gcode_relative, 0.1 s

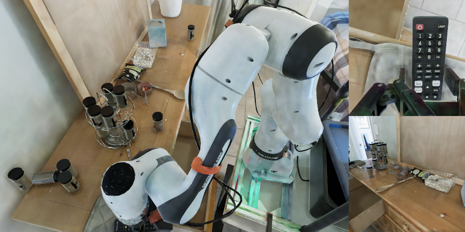R 334 445 314, -2 -1 -100, -42 91 0, 59. Camera 169 579 1074, 24 -60 -77, -93 -37 0

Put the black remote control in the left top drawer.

G91 G1 X0.0 Y0.0 Z0.0 A0.2 B0.0 C0.0 S18.0
